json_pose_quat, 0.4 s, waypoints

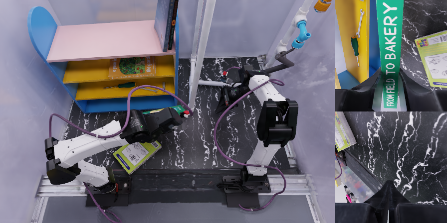R 316 -197 127, 4 68 -74, 17 -73 -66, 0. L 196 86 266, 67 -17 -72, -74 -18 -65, 22. Camera -181 18 963, 51 2 -86, 0 -100 -3
{"right": {"position": [0.316, -0.197, 0.127], "rotation": [0.360, -0.929, -0.074, -0.049], "gripper": 0.000}, "left": {"position": [0.196, 0.086, 0.266], "rotation": [0.171, -0.692, 0.618, -0.332], "gripper": 0.022}}

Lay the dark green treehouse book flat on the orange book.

{"left": {"position": [0.223, 0.163, 0.351], "rotation": [0.336, -0.538, 0.589, -0.499], "gripper": 0.000}}
